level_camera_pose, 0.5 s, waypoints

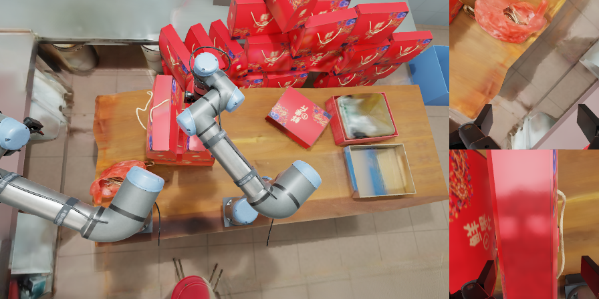R 31 956 440, 0 100 0, 100 0 -2, 88. L -598 940 254, 0 100 0, -72 0 -70, 88. Camera 1515, 13 96 25, 99 -13 0
R508739360500600500600500498088 L350735313500600500428500430088

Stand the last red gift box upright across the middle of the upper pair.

R554749377501600506599500483088 L350735313500600500429500430088
